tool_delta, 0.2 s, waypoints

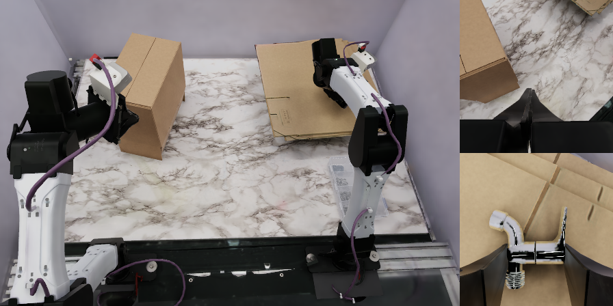R 390 799 692, 70 60 39, 52 -4 -85, 62. L -188 587 429, 56 42 72, 79 0 -62, 0. Camera 933, 3 86 51, 100 -4 0

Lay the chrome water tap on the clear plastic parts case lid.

R532503476501501501459 L500500500500500500500
